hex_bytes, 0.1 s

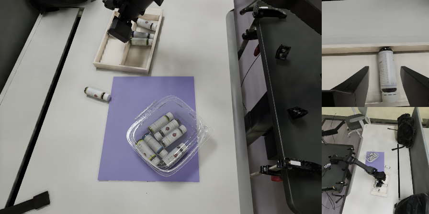R -154 505 567, -60 77 22, 24 -9 97, 33. Camera 577, -2 89 45, 100 2 0

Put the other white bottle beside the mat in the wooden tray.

7F88118077F77FB7D79EC
